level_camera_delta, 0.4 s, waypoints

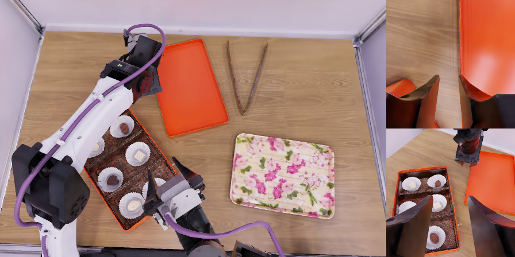R -56 480 67, -48 6 87, 88 -1 48, 50. L -136 680 342, -13 83 54, 97 1 22, 28. Camera 752, 0 96 29, 100 0 0

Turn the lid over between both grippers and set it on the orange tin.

R500500500500500500501 L517509510504495499499
